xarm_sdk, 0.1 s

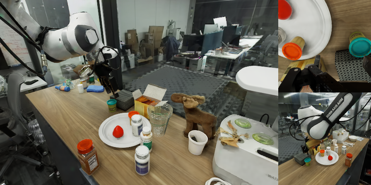R 653 151 115, 19 -16 -97, 18 97 -13, 71. Camera 304 -346 423, 65 61 -45, 68 -74 -2
arm.set_servo_cartesian([652.9, 150.8, 115.1, -172.6, 12.3, 170.9])
arm.set_gripper_position(733)

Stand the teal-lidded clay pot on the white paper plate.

arm.set_servo_cartesian([668.6, 186.5, 93.4, -178.6, 1.2, 187.7])
arm.set_gripper_position(730)
